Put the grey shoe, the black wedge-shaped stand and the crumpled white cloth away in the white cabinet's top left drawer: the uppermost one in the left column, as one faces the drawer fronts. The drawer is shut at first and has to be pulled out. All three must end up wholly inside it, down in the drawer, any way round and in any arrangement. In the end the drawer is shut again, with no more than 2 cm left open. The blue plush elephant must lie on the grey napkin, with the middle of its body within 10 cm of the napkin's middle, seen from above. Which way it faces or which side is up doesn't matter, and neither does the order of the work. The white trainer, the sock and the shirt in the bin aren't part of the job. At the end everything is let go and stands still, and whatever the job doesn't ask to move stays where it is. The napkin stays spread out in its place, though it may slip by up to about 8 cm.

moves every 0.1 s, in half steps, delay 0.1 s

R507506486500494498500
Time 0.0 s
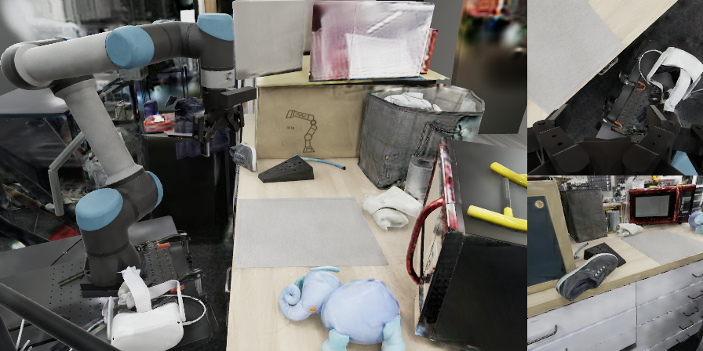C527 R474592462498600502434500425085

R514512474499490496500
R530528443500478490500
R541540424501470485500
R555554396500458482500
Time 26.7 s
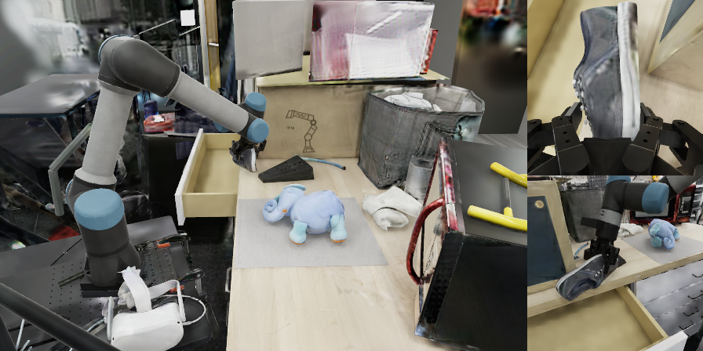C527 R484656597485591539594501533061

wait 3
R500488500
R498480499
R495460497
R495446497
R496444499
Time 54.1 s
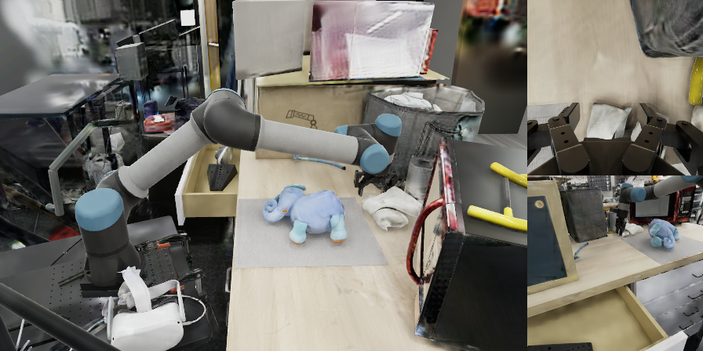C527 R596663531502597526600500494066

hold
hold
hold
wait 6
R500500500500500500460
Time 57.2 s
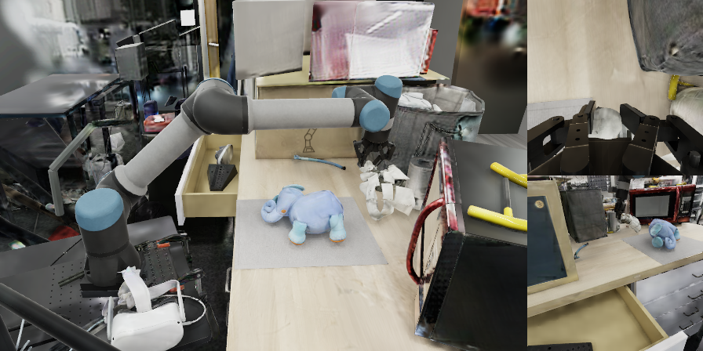C527 R590631532500597526600502494030

R445366519
R447382521
R456416515
R468436512
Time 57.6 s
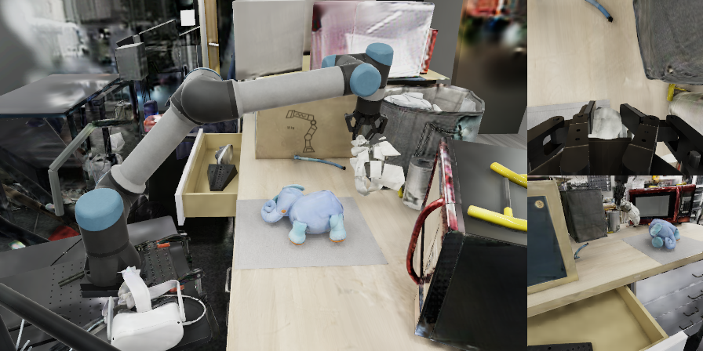C527 R580609536500597526600501494030

R483462506
R493474504
R498482500
R498482500
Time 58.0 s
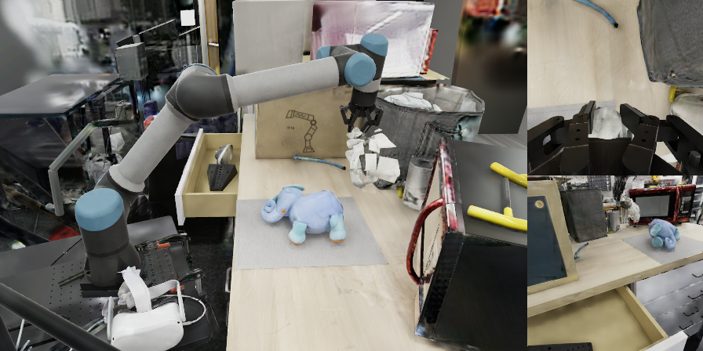C527 R578606537501597526600501494030

R498486500
R498486500
R500488500
R500492500
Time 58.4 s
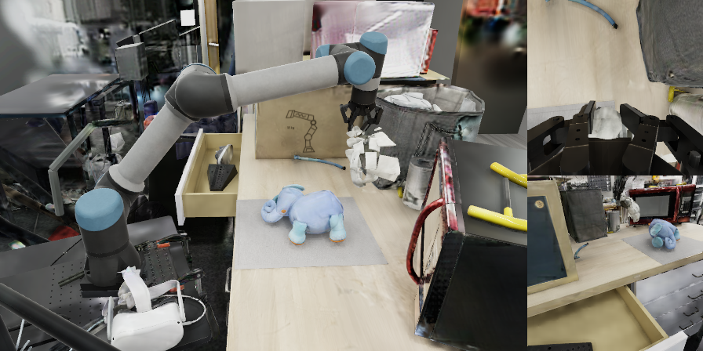C527 R578605537501597526600500494030

R500494500
hold
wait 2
R487502505
R472504511
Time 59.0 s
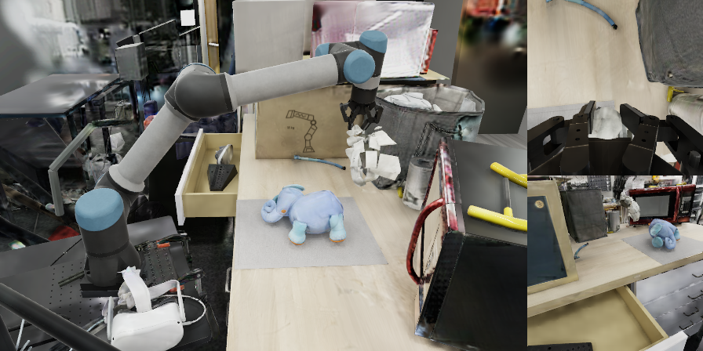C527 R578604537501597526600500494030

R440510525
R420514534
R390518547
R377520552
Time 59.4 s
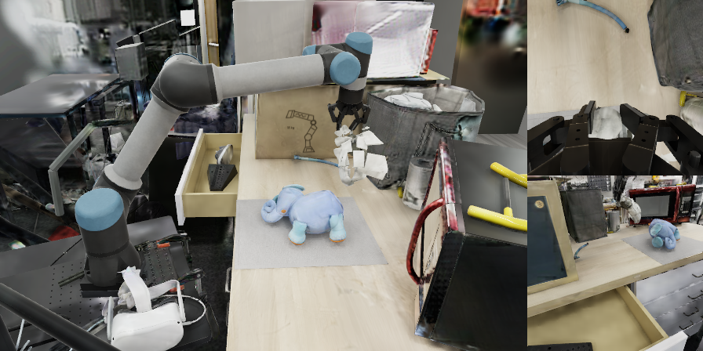C527 R567606542501597526600500494030

R364522558
R364524558
R362524560
R364524560500502500490
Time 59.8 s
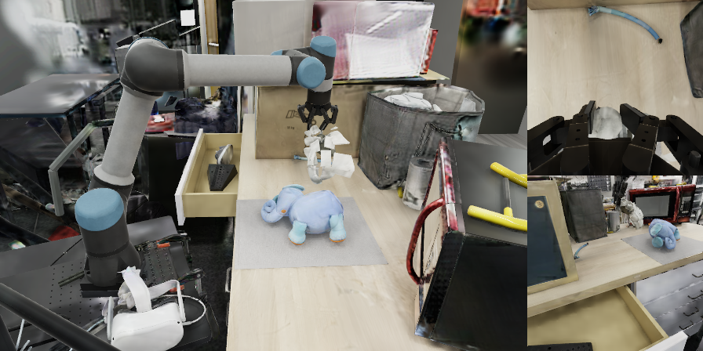C527 R540611553502597526600500494030

R362522560500504500490
R364522558500506502490
R362522558500506502490
R362522558498508500490
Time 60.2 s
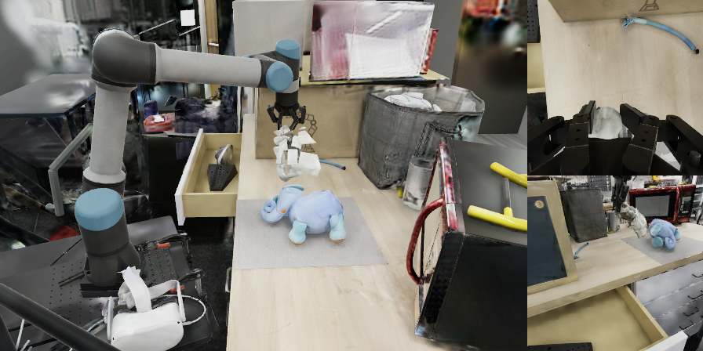C527 R516614564502597526600501491030

R362520558498510500490
R362520558498510500490
R364520558500510500490
R362520560498508500490
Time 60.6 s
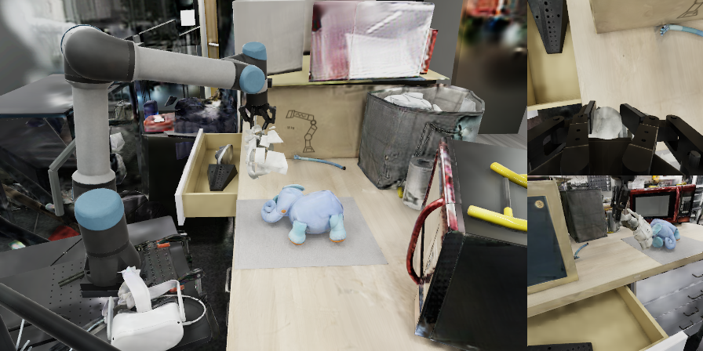C527 R491617574504597525599500485030

R364520560498510500490
R362520560499510502490
R364526558500510500490
R364528558500508500490
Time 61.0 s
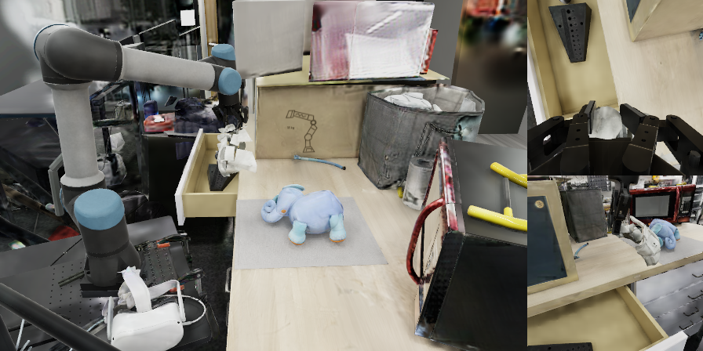C527 R469620584505597524598500480030

R383558551498508500490
R402582544498506500490
R443618528
R467632518
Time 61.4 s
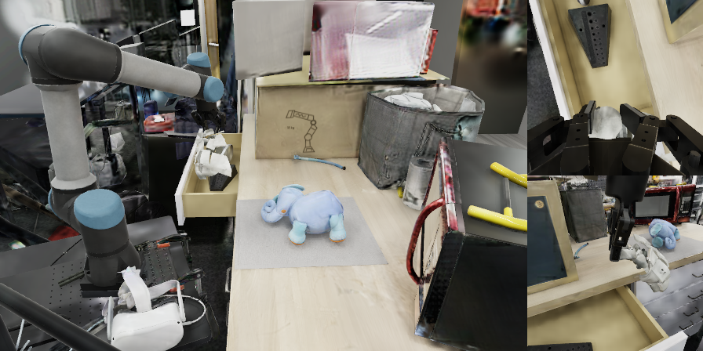C527 R449630593506597524597500475030

R490642509
R492642508
R496640515
R495638524
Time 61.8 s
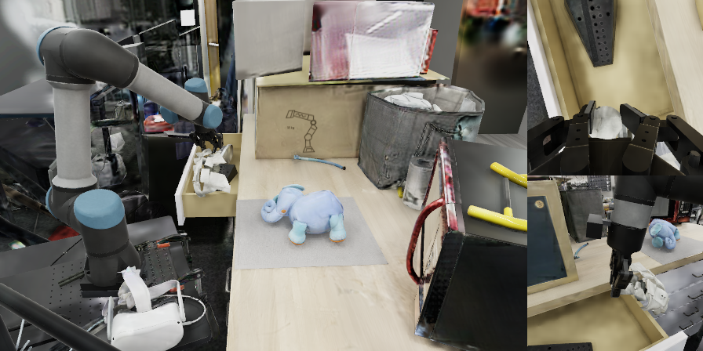C527 R447653596507597524597500475030

R495604557
R493572584
R495546608
R496546610
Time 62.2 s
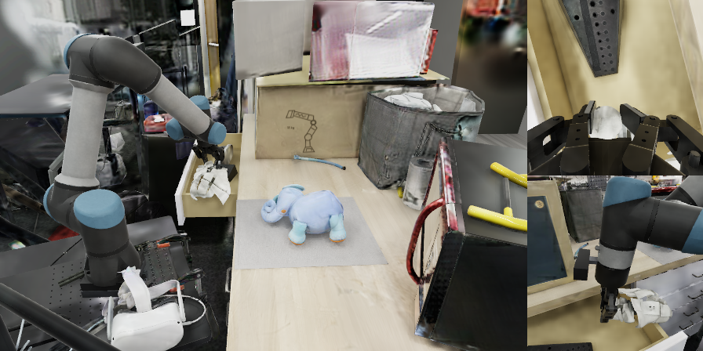C527 R446669607506597524597500475030

R496552602
R496560594
R495566575
R497568564
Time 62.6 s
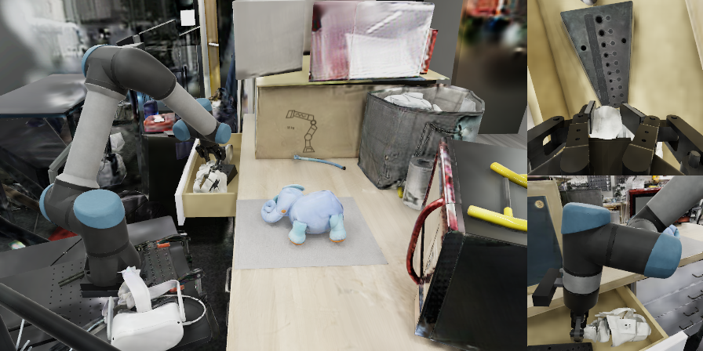C527 R446677625506597524597500475030

R498570550
R499574546
R500566533
R500556525
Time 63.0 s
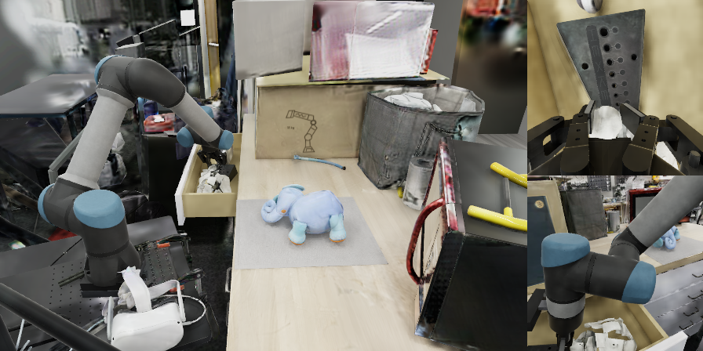C527 R445689636506597524597500475030

R499534513
R499520506500502502472
R500510500500502502539
R500510498498500500539
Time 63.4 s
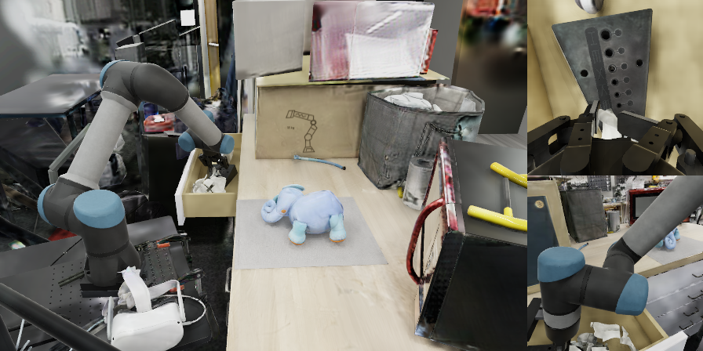C527 R445692638506597524597500474021

R499510496498500500539
R500510498498500500529
R500508498500500500517
R500506498498500500505
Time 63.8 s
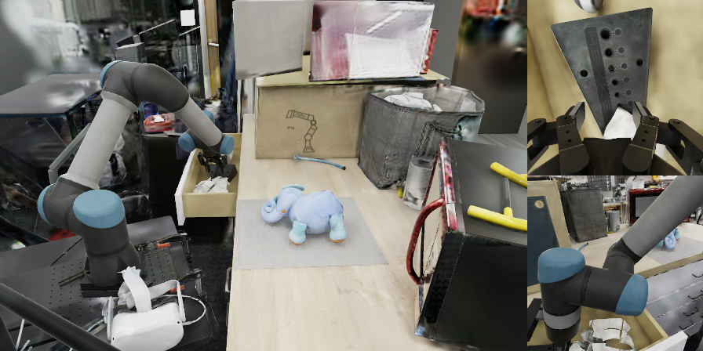C527 R445693637506597524597500475060

hold
hold
hold
hold
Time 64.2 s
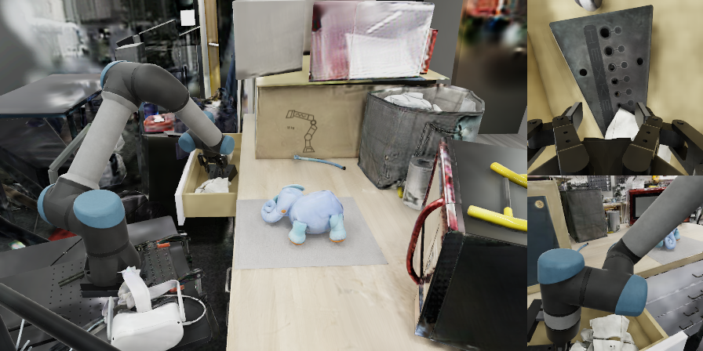C527 R445693637506597523597500474060

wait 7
R500484498
R498470499
R495434497
R491408498500502500500
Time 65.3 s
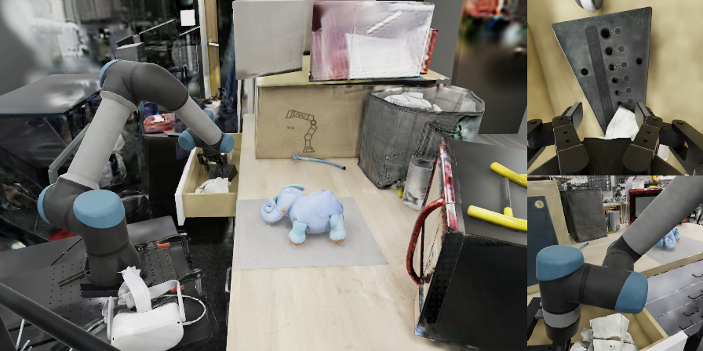C527 R445689637505597522597500475060

R470394513499522502500
R452400530495542503500
R434424549491560506500
R431440556487564507500
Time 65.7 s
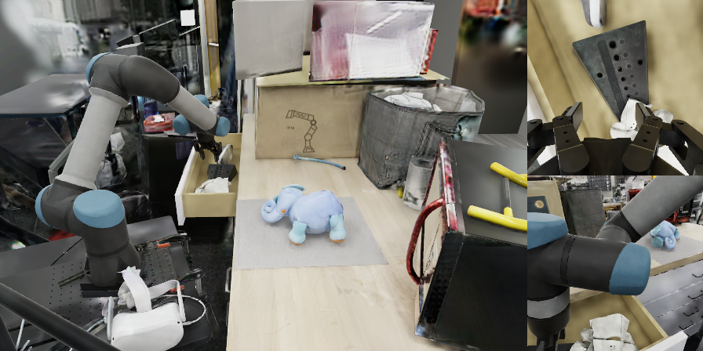C527 R437674640507598517589501455060

R424456560487568507500
R423462556487568507500
R408476545491570506460
R398486537493570506460
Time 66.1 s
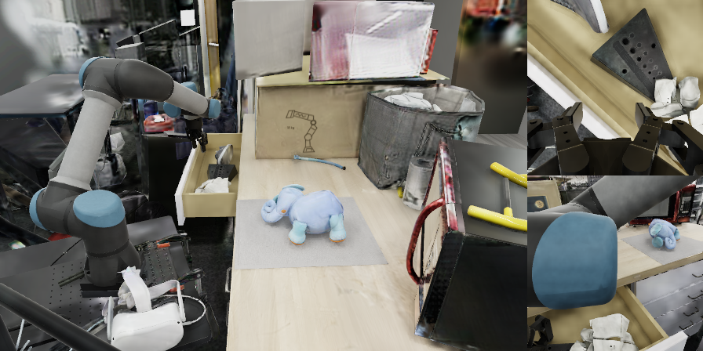C527 R423667650507600506562500422058

R395512525495566503460
R401530518496560501460
R445564509498542500472
R483580506501528498484
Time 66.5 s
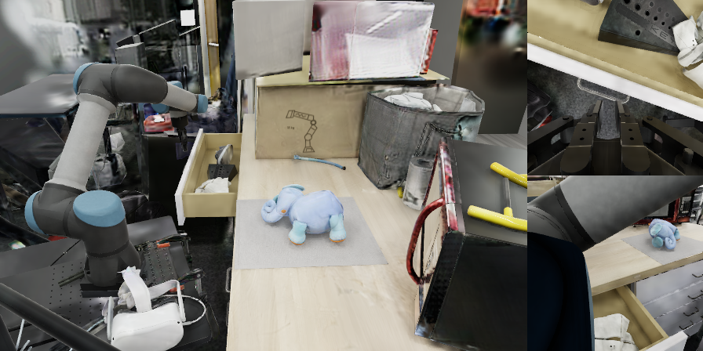C527 R407671653507600500532498405010

R513574503501512498500
R513556501501510498500
R508528500
R506514499
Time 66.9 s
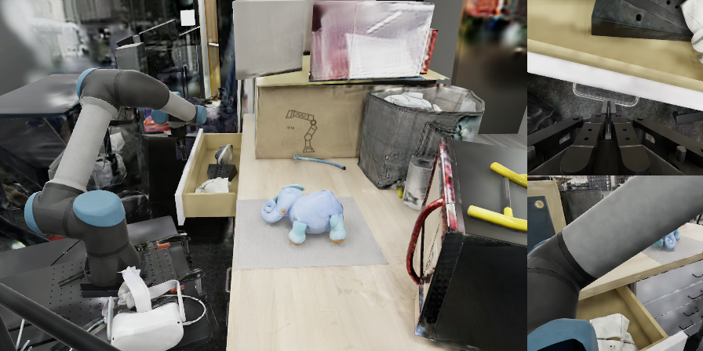C527 R407683654508600500523499403001

hold
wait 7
R506498501
R511498502
R516498500500500498499
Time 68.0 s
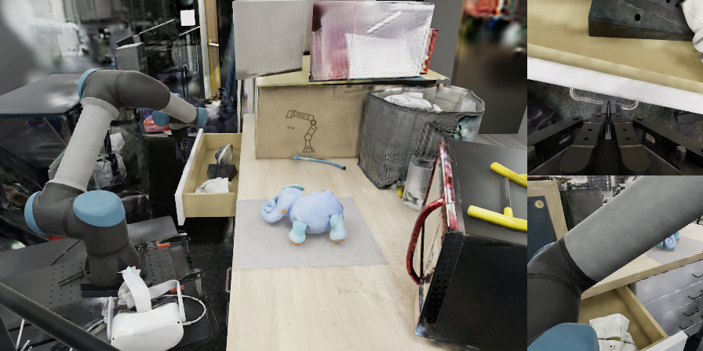C527 R408684653508600500522498402001

R517498502499502496499
R519498502501502496499
R519498504501502496499
R530500503501502494499
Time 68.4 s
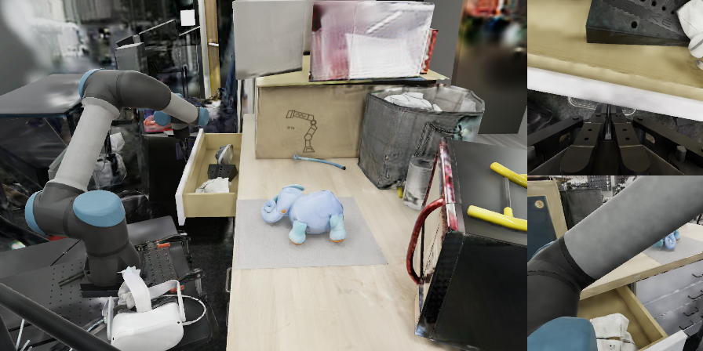C527 R411684653510599500521498402001

R538498503500502492499
R557498505502504489499
R569498504503506487499
R587500504504508483499
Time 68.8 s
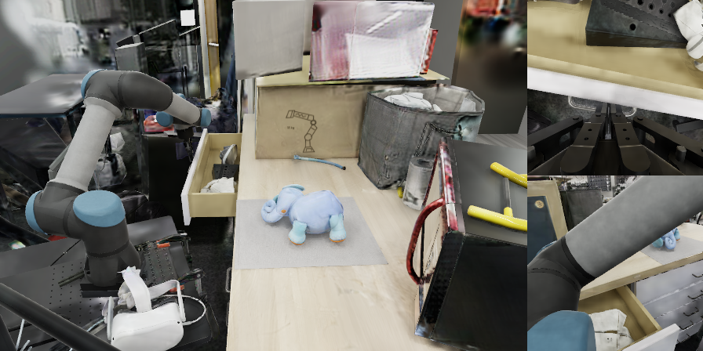C527 R419684654516599500519497402001

R597500503504508481499
R604500504503508479499
R604500504503510479499
R604500506503510479499
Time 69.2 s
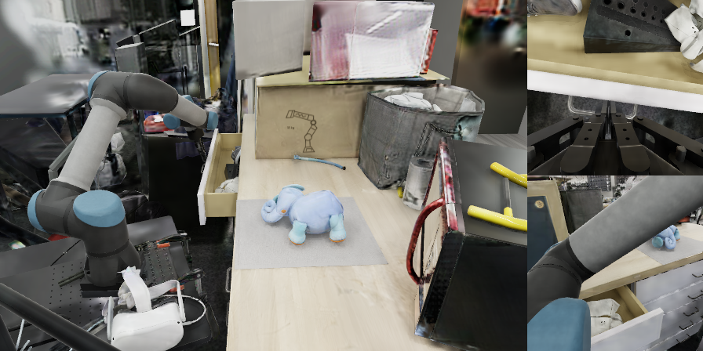C527 R436684654528596501514497401001

R604500506504510481499
R606500505504508481499
R604498504506508480499
R600498505504508481499
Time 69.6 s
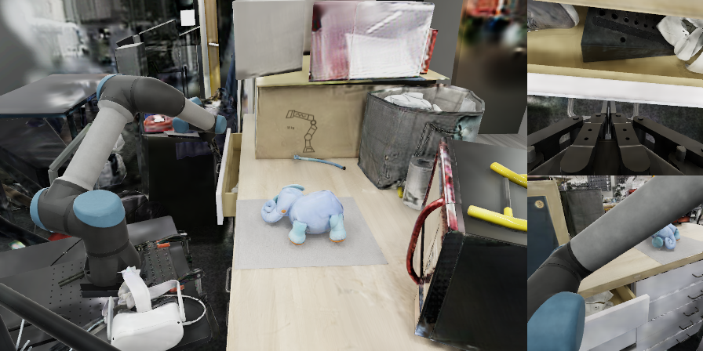C527 R452684654538592501509498400001

R594498504504508481499
R577500504503506485499
R564500503503506487499
R546500503502504491499
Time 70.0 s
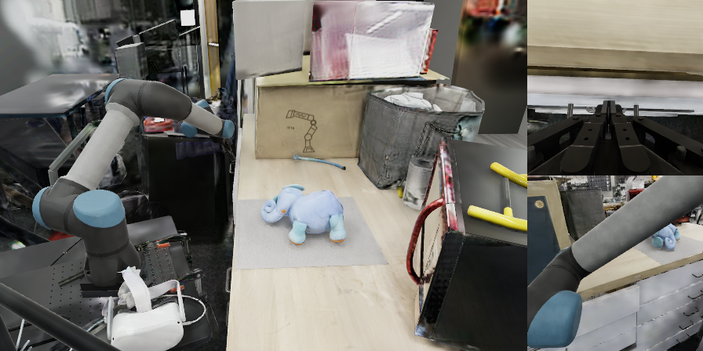C527 R467684655548588501504499400001

R536500504502504491499
R521500503
R511500503
R503500503
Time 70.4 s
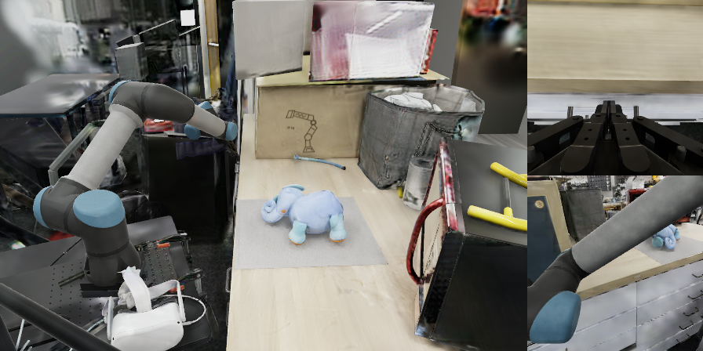C527 R472684655552586501502500400001

R503500503
R503500503
hold
hold
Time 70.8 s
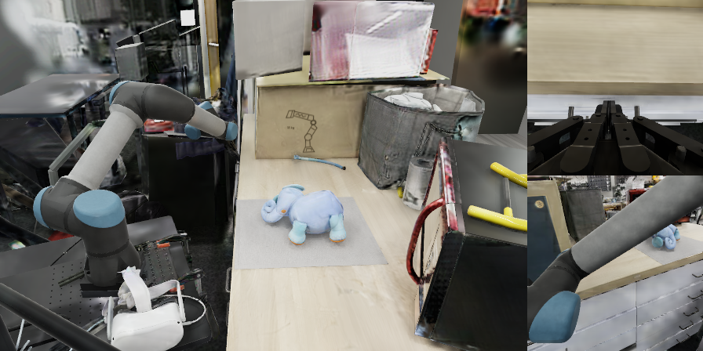C527 R473684655552586501502500400001

hold
R488496501
R475492500
R450480498500498500540
R432470498500498500540
R421456498500500500540
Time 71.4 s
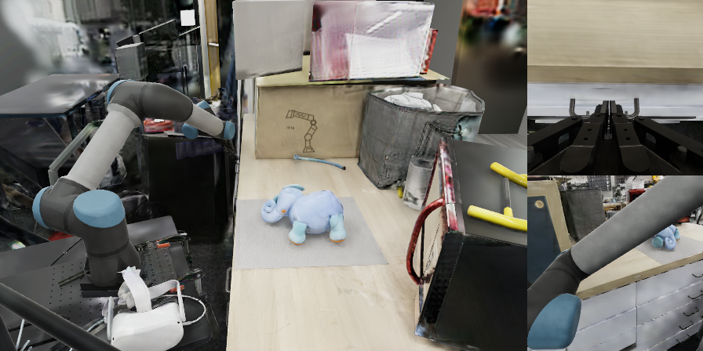C527 R468682655552586501502500400009

R423448498500500500540
R442454498500500500540
R454464499500498500540
R475480500500500500535
